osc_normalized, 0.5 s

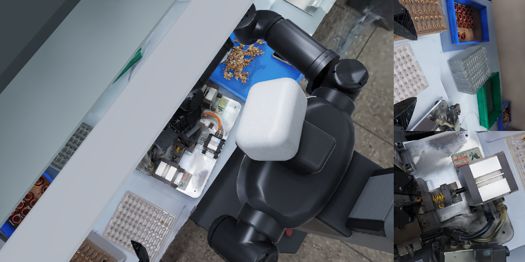R 306 38 103, -3 18 -98, 98 -21 -7, 8. L 271 454 249, 76 -30 -58, -36 -93 1, 92. Camera 137 210 1288, 13 -19 -97, -83 -55 0

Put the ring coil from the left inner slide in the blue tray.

[0.006, -0.033, 0.169, -0.004, 0.000, 0.002, 1.00, 0.000, 0.000, 0.000, 0.000, 0.000, 0.000, -1.00]
